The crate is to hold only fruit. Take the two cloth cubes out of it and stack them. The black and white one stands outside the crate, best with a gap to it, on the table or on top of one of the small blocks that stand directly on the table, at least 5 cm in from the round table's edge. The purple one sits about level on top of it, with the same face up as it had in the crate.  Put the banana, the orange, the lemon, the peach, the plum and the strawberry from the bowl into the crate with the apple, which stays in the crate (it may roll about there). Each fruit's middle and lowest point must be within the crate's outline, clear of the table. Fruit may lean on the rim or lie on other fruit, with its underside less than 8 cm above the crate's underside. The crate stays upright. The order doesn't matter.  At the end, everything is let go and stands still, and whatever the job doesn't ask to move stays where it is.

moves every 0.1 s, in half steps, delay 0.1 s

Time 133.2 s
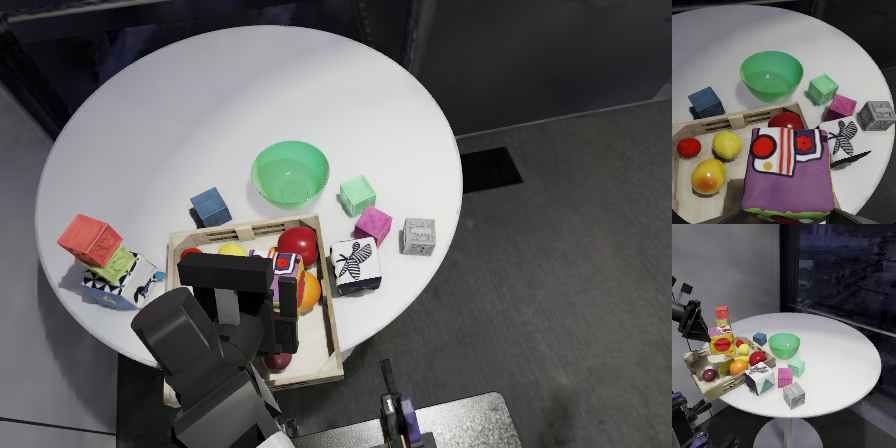C561 R474645303515557581599494486069

R563476559509518504500
R563478559509518504500
R565484558509518504500
R565488558509518504500
R564492556508518502500
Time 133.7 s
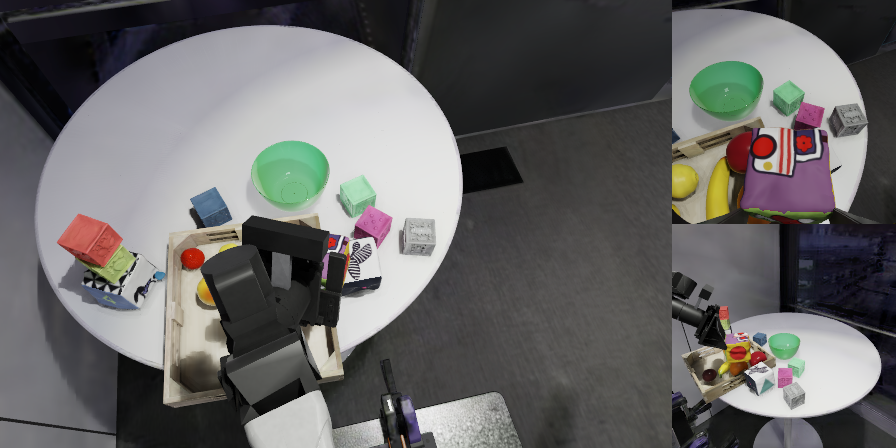C561 R489648313527557578596495471069

R540488541507512500500
R535492537507510500500
R531490537510510501500
R537494536508512502500
R534500531506510501500
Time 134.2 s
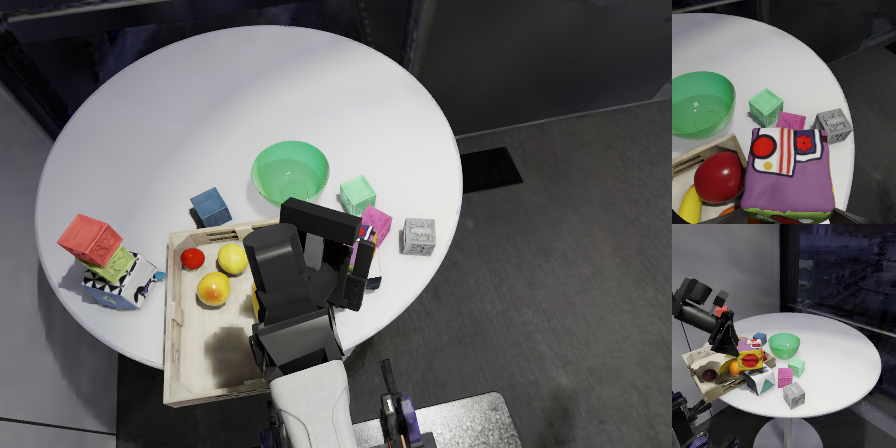C561 R497652319534557575593494463069

R527498528507508500500
R517490520507506500500
R510496512506504501500
R506500510
R507506507
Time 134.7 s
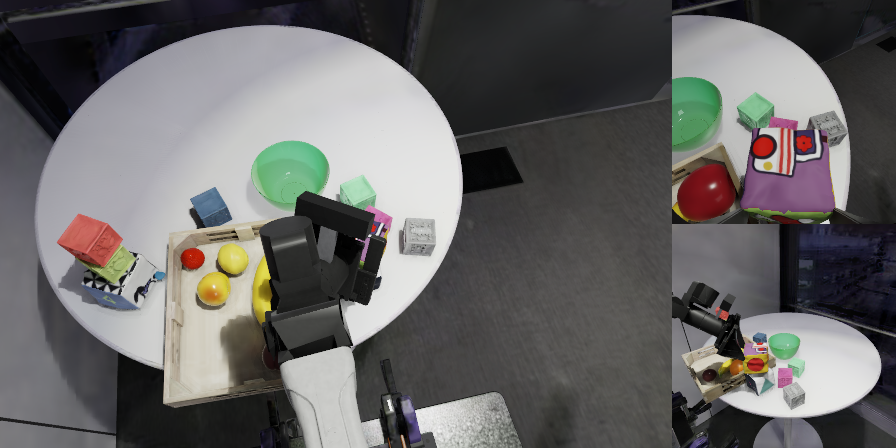C561 R500653322536556575592495460069

R506512506
R506514506
R507510507
R507504507504502500505
R506498506504502500505
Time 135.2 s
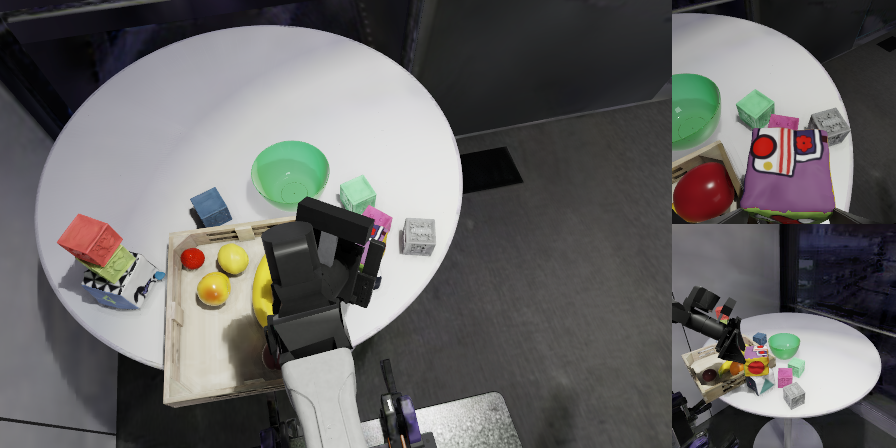C561 R500656322536555575592495460071

R508496505
R506494506
R506494506
R506494506
R508494505
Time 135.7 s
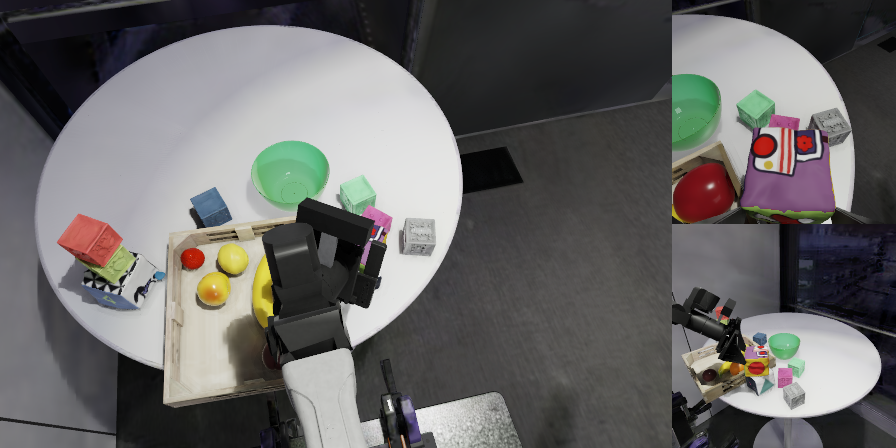C561 R500656322536555576591496460074

R507496503
R504498502
R503498501
hold
R501510497500492500500
R500522496500486500500
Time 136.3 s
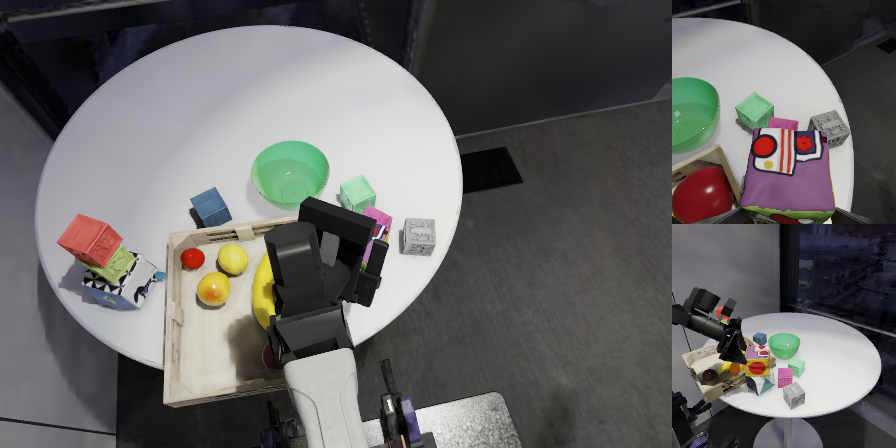C561 R501656323536554576591496460074

R495534489497478499500
R492534484496472500500
R490522485496476500500
R489522486496476500500
R487524487496476500500
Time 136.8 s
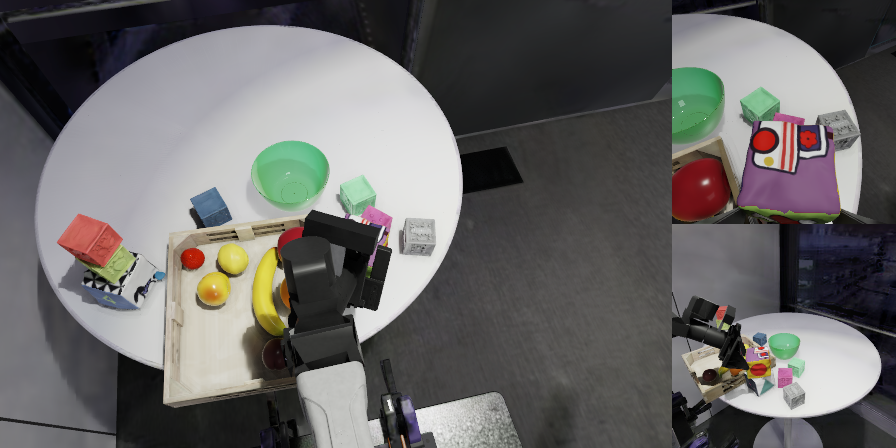C561 R501662322529552580595496469074

R489526486494478502500
R487520487494482502500
R488516489497482502500
R487508494501482502500
R490506495502482503500
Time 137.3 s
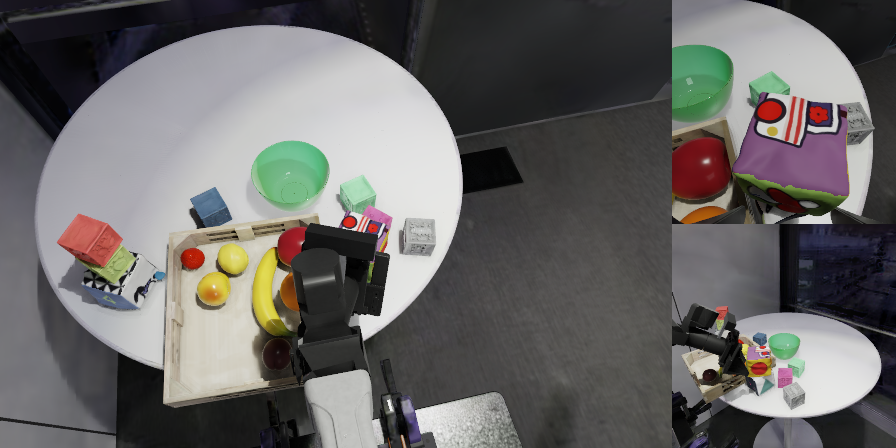C561 R501668321521555581597495478074

R487504494502482503500
R488496496502486503500
R488488496504490502500
R490482499505492504500
R492482498505494504500
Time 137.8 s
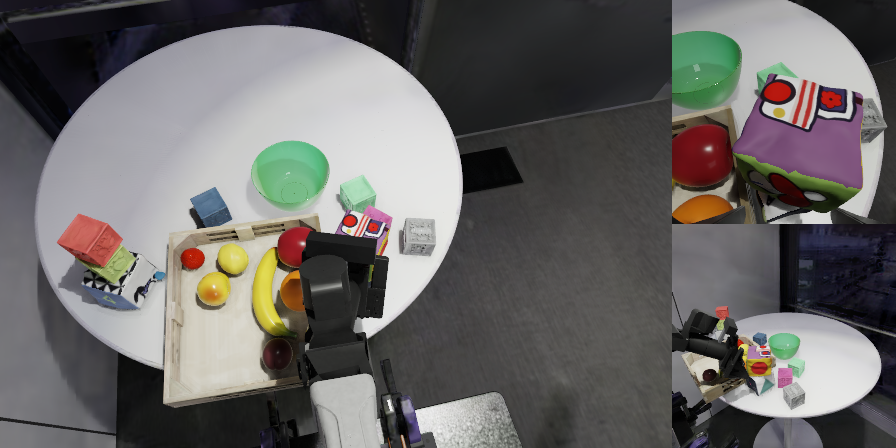C561 R501670320516557581599494484074

R492480498505496504500
R492480498505496504500
R493484500504498502500
R494490499
R496498498
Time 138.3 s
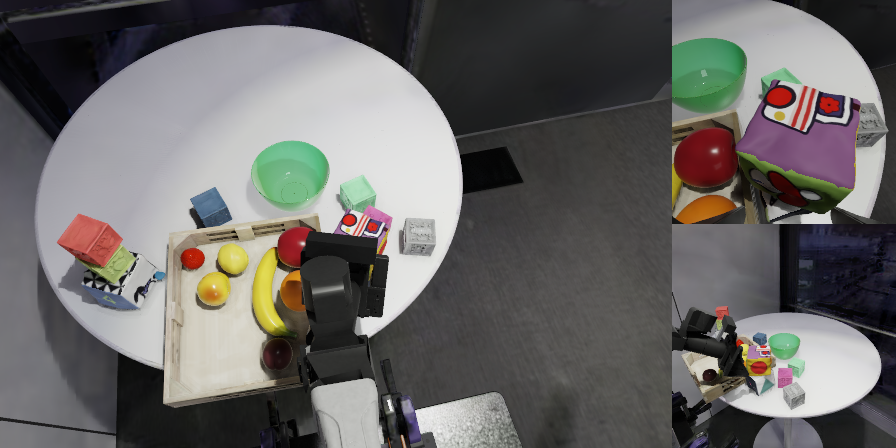C561 R500668320515555582599496485074

R497498499
hold
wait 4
R496484486
R493470471
R494434468
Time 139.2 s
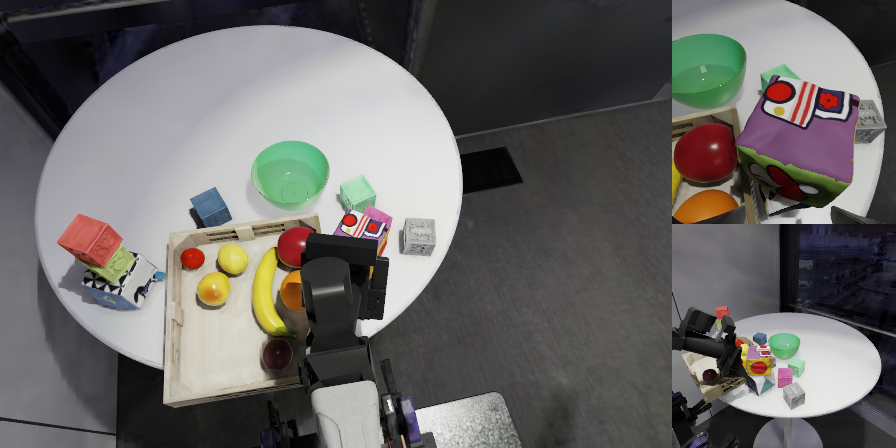C561 R500667317514557581599495486074

R493408471506500501500
R500418469508502502500
R502432473514504503500
R503460467510504501500
R504484469
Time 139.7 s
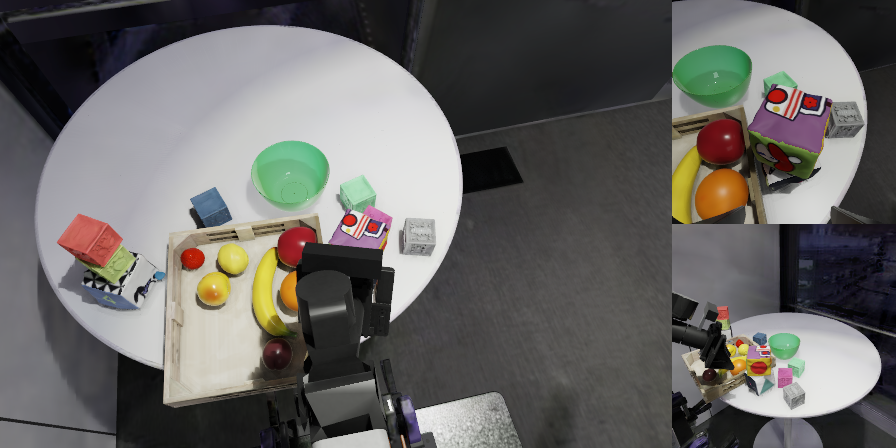C561 R500654308513555583599497487074

R505502473
R506512475
R505512478
R503508479
R504506481
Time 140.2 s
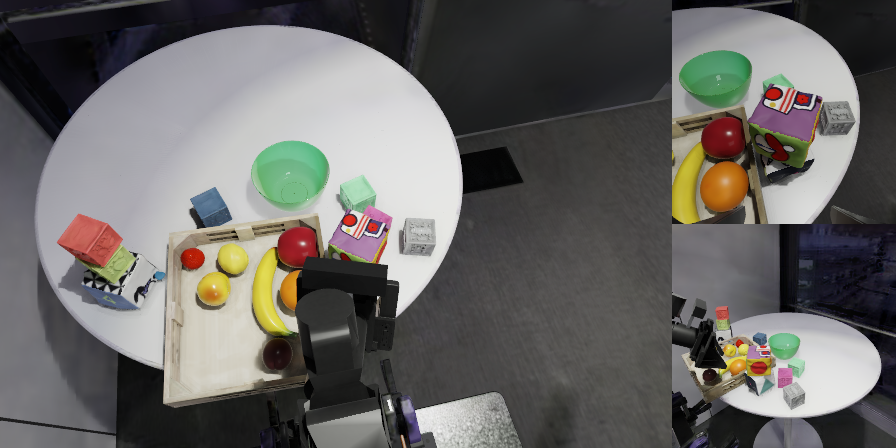C561 R501652304513554583599496486074

R503506482
R504508481
R502510485
R502512492
R501514494
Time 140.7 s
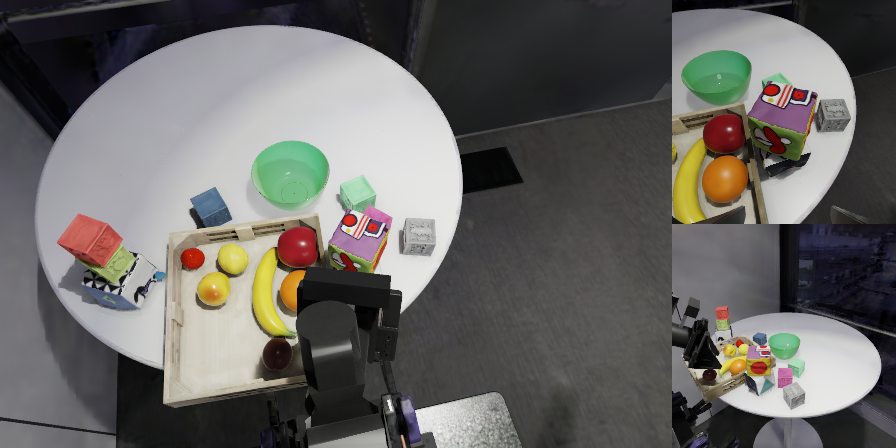C561 R501651301513553583599497487074

R502516496
R502514496
R502514496
R502510499
R502508499
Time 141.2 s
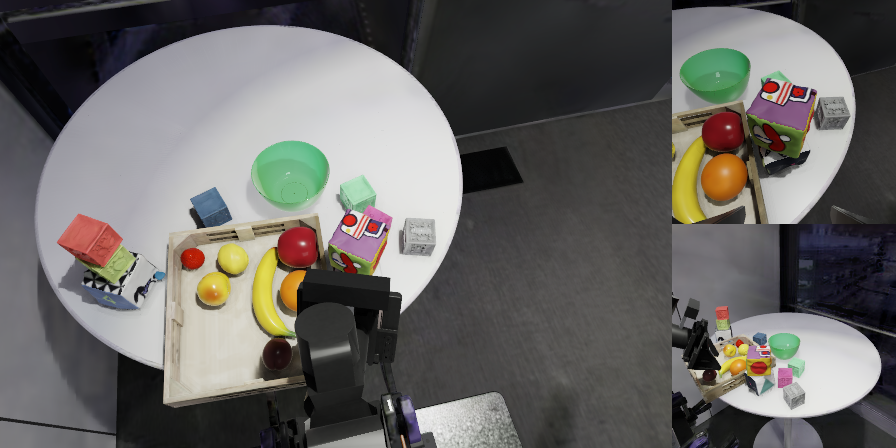C561 R501652300514554583599496486074

R500504500
R500504500
hold
hold
hold
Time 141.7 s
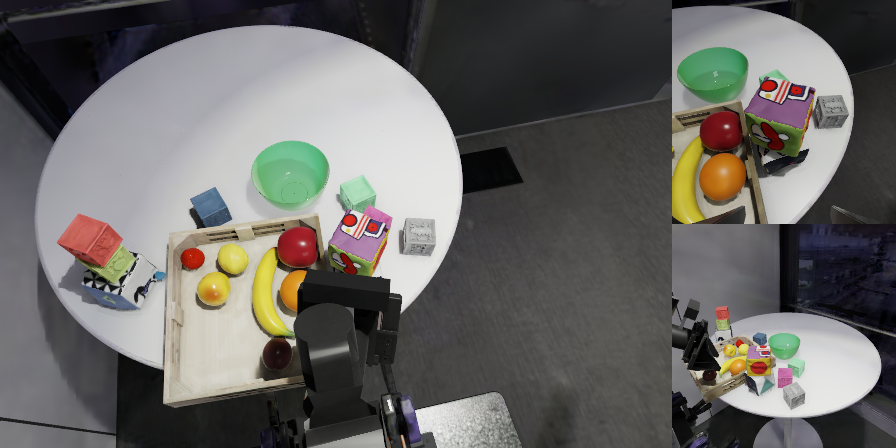C561 R501652300515554583599496485074

hold
hold
hold
hold
hold
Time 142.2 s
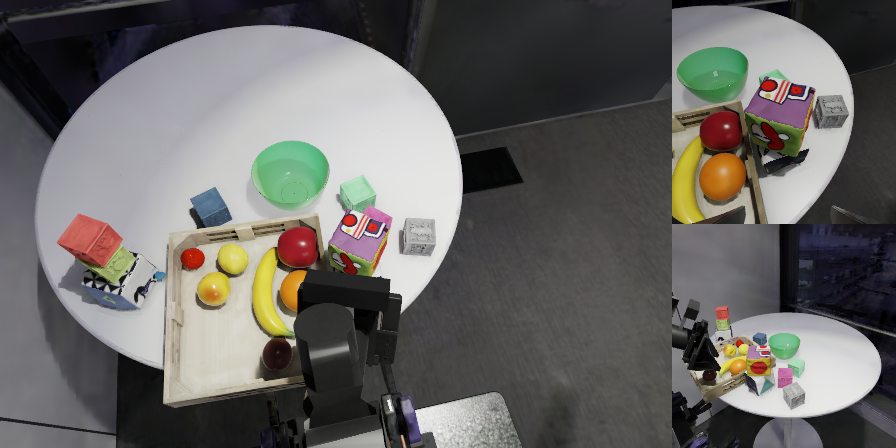C561 R501653300515554583599496485074

hold
hold
hold
hold
hold
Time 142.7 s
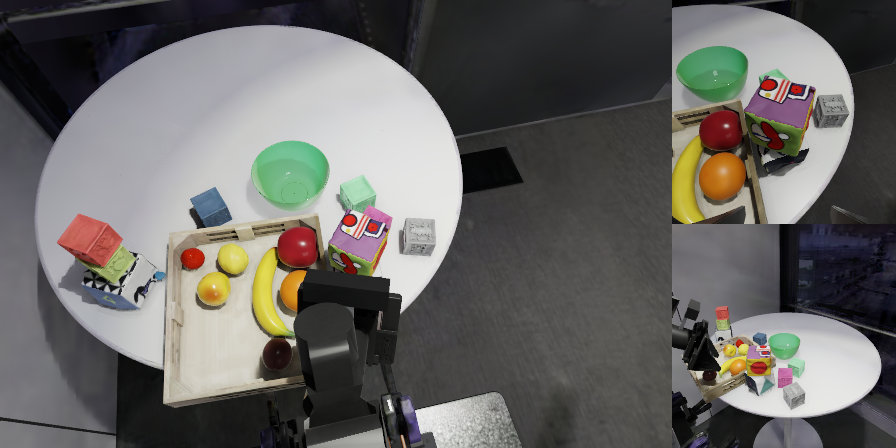C561 R501653300515555582599496485074

done
